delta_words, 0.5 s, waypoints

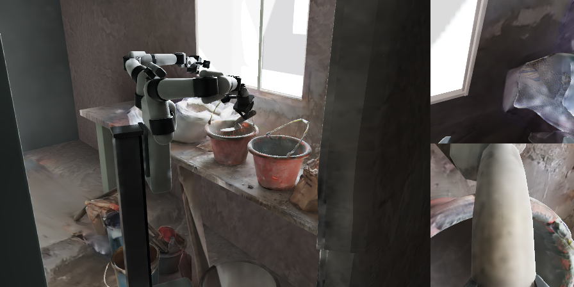R 146 489 1720, 19 87 45, 45 -48 75, 24. L -97 364 2317, 37 47 80, -18 88 -43, 53. Camera 827, 0 34 94, 100 0 0

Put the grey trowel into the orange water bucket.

R right 165 down 4 near 80 tipnear 7 cw 6 tipright 4 close 24 L right 0 tipaway 0 open 1
